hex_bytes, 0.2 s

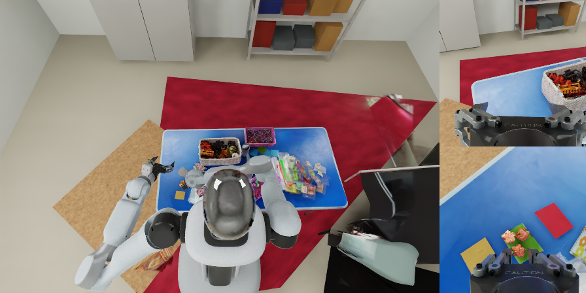R -189 1413 455, -26 95 19, 65 3 76, 27. L -279 1190 535, 24 59 77, 95 1 -30, 101. Camera 1432, 2 89 46, 100 -2 0

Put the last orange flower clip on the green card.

7BD83B5FC7F87F4804BCD800800800800800800000
